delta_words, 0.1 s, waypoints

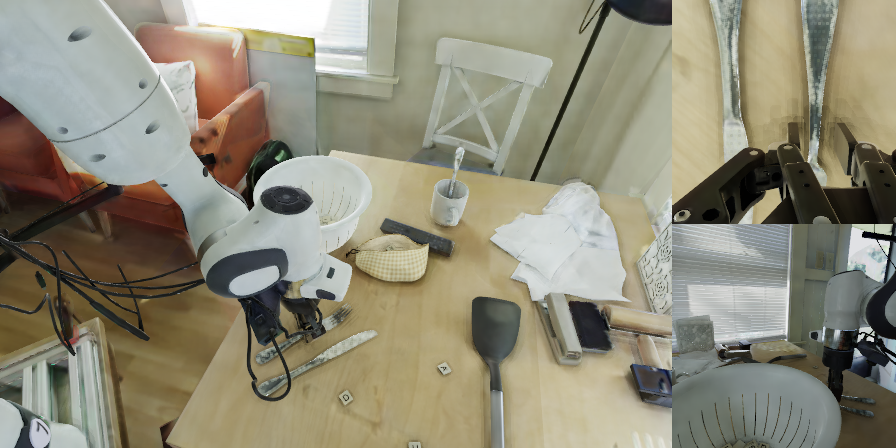R -74 669 388, 1 100 0, -50 0 87, 31. Camera 688, -2 70 72, 100 2 0

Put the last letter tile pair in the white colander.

R down 1 near 1 tipleft 1 close 1
